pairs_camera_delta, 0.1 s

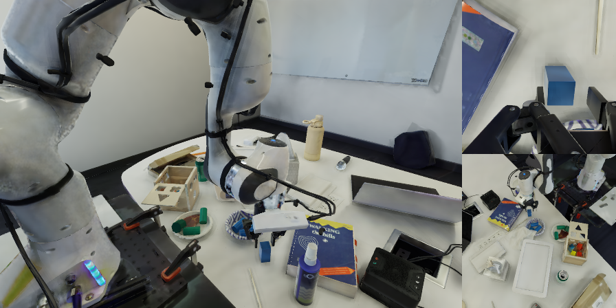R 103 276 699, 1 90 44, -99 6 -11, 50. Camera 626, -3 -90 -44

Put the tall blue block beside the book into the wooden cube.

position x=+3 y=+10 z=+5 rotation rx=-0.5 ry=+1.1 rz=-0.5
